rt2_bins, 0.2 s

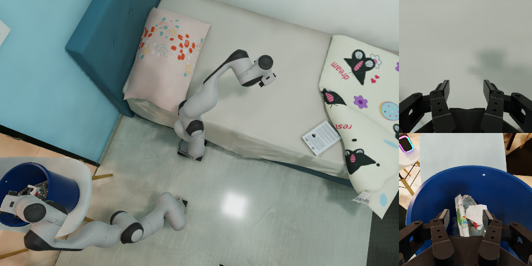R -649 -395 569, -70 -7 -71, -9 100 -1, 51. L 248 638 484, 0 36 -93, -61 -74 -29, 51. Camera 151 -154 1742, -9 27 -96, 95 31 0

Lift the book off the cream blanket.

0 128 128 128 128 128 128 103 145 128 128 135 127 132 102
